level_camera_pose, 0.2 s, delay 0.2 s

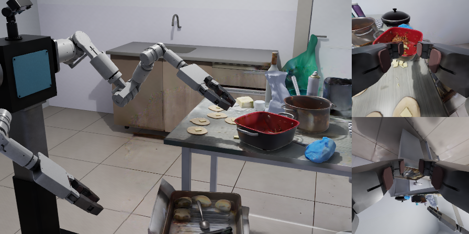R -291 797 1232, 61 74 29, -36 -8 93, 52. L 252 564 1707, 74 50 -45, -52 1 -85, 49. Base. Head 20 57. Camera 734, 0 34 94, 100 0 0
R427699558561574529464492593052 L563641677574550455448501415049 B500500500 E500500

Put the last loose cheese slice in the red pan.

R427699558561574530464492593056 L563641677574550455448501415046 E500499
